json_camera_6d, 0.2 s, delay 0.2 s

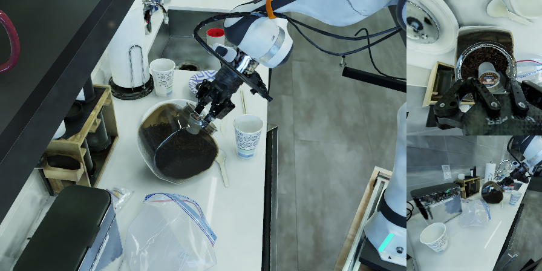R -8 -48 1208, -58 78 24, 48 56 -68, 49. Camera 915, 0 -75 -66
{"arm": {"position": [-0.008, -0.048, 1.208], "rotation": [0.663, 0.280, 0.694, 0.477, 0.556, -0.680], "gripper": 0.049}}

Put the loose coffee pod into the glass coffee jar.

{"arm": {"position": [-0.020, -0.039, 1.215], "rotation": [0.632, 0.301, 0.714, 0.477, 0.575, -0.665], "gripper": 0.009}}
